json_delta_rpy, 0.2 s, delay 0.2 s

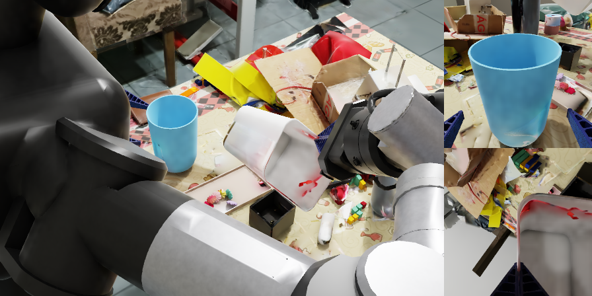R 404 -140 255, 27 67 -70, -78 -28 -57, 3. L 269 217 104, 70 -70 -14, -71 -71 0, 103. Camera -103 -550 875, 42 56 -71, 80 -60 0

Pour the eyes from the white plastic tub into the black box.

{"right": {"position": {"x": -5.9, "y": -11.4, "z": -0.7}, "rotation": {"roll": -7.4, "pitch": -0.1, "yaw": -3.2}, "grip": 0.00}, "left": {"grip": 1.00}}
